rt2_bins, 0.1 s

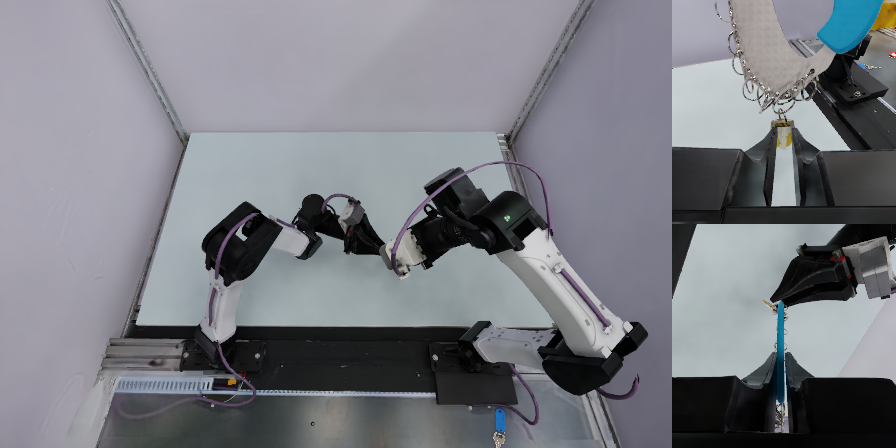R 179 -136 296, 18 52 -84, 76 47 45, 7. L 237 -92 152, -35 -93 5, -93 35 3, 12. Camera -184 8 967, 52 2 -86, 1 -100 -1

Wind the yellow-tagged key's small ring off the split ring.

0 128 128 128 128 128 128 255 128 128 128 128 128 128 220
